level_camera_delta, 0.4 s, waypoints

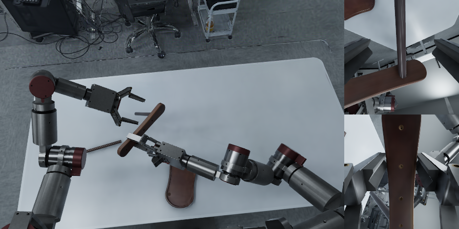R -153 847 291, -87 24 42, -18 -97 16, 40. L -138 881 416, 81 58 -5, 28 -31 91, 77. Camera 1239, -2 91 42, 100 2 0

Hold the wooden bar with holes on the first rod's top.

R500500500500500500460 L452464504501500501505
